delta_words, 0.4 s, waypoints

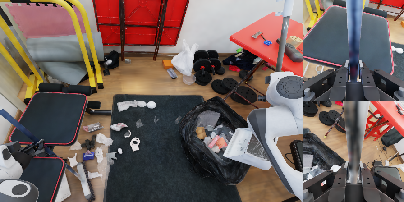R 635 469 406, 63 66 41, 78 -53 -35, 18. L -404 649 215, -6 65 76, 96 -16 21, 17. Camera 1197, 10 80 59, 99 -12 0

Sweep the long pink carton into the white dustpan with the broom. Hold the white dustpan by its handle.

R up 13 away 8 tipnear 1 cw 1 tipright 2 close 17 L right 1 down 1 tipaway 0 close 17
